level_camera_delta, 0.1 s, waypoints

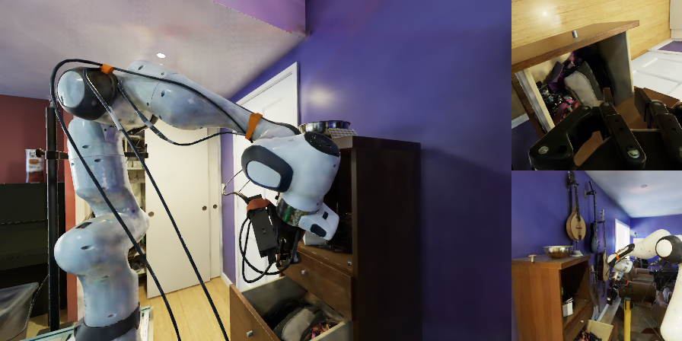R 58 234 540, -17 82 55, -23 -58 78, 31. Camera 511, 0 0 100, 100 1 0

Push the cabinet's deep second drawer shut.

R450580480509497487499
